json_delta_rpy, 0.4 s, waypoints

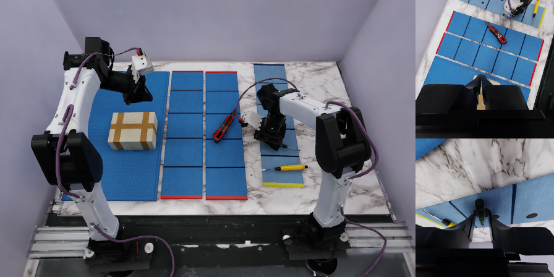R 343 -241 21, -1 0 -100, 93 -38 -1, 33. L 434 201 215, 23 -78 -59, -96 -28 1, 0. Camera -94 40 851, 49 -3 -87, -6 -100 0

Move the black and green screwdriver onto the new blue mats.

{"right": {"position": {"x": -2.0, "y": 6.2, "z": 29.3}, "rotation": {"roll": 0.2, "pitch": -0.2, "yaw": -0.1}, "grip": 0.00}, "left": {"position": {"x": -0.1, "y": -0.2, "z": -0.7}, "rotation": {"roll": 0.2, "pitch": 0.2, "yaw": -0.2}}}
